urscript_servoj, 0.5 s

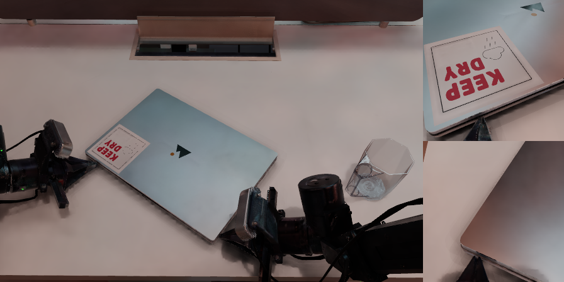R joints 21 114 43 30 -50 -35, 317 -38 15, 17 88 -44, 98 -19 0, 0. L joints 10 126 67 8 57 48, 467 227 15, 45 -78 -43, -87 -50 -1, 0. Camera 72 -10 603, 61 0 -79, -1 -100 0
servoj([0.3652, 1.9935, 0.7541, 0.5192, -0.8700, -0.6040]) # right
rq_move(255) # right
servoj([0.1715, 2.2050, 1.1752, 0.1458, 0.9929, 0.8358]) # left
rq_move(255) # left

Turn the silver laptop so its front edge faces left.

servoj([0.2936, 1.8643, 0.9127, 0.0657, -0.8877, -0.7868]) # right
servoj([0.1770, 2.1923, 1.1535, 0.1411, 0.9944, 0.8539]) # left
